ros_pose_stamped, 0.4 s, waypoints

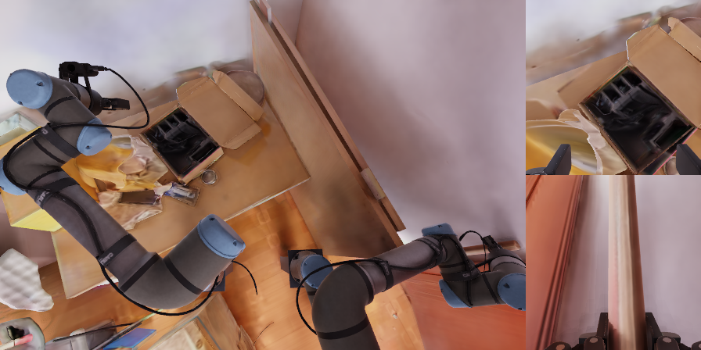R 60 -792 1159, 33 -58 -74, 88 47 3, 31. L 539 449 1294, 46 1 -89, 0 -100 -1, 87. Camera 70 -1 1995, 30 -3 -95, -4 -100 2
right_pose: {position: {x: 0.0603, y: -0.7922, z: 1.1592}, orientation: {x: 0.487, y: 0.795, z: -0.173, w: 0.316}}
right_gripper: {position: 0.0312}
left_pose: {position: {x: 0.5392, y: 0.4487, z: 1.2942}, orientation: {x: -0.971, y: -0.001, z: -0.238, w: 0.003}}
left_gripper: {position: 0.0871}

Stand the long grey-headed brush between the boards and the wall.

right_pose: {position: {x: 0.0407, y: -0.7380, z: 1.1850}, orientation: {x: 0.499, y: 0.773, z: -0.206, w: 0.332}}
right_gripper: {position: 0.0002}
left_pose: {position: {x: 0.5390, y: 0.4486, z: 1.2939}, orientation: {x: -0.971, y: -0.001, z: -0.238, w: 0.003}}
